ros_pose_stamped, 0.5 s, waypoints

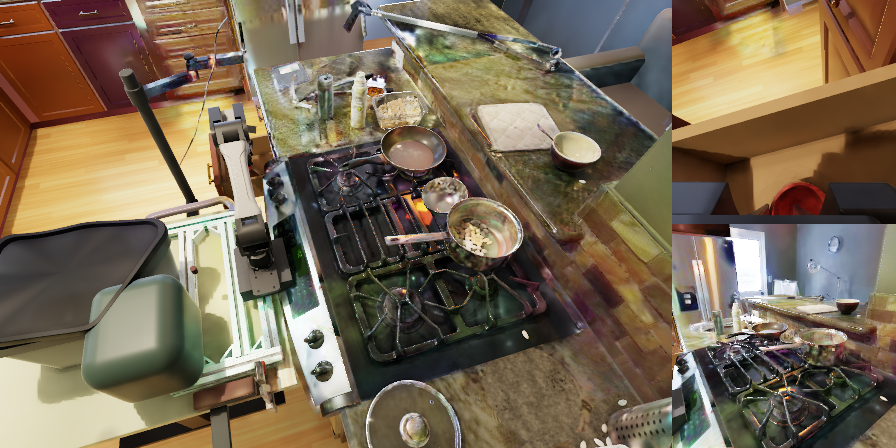R -17 560 -152, -3 75 -67, 95 -18 -25, 21. Camera 60 -525 865, 16 56 -81, 96 -28 0
pose: {position: {x: -0.0168, y: 0.5595, z: -0.1521}, orientation: {x: -0.733, y: -0.543, z: -0.231, w: 0.338}}
gripper: {position: 0.0209}

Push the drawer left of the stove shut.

pose: {position: {x: -0.0259, y: 0.5506, z: -0.0931}, orientation: {x: -0.723, y: -0.565, z: -0.236, w: 0.320}}
gripper: {position: 0.0208}
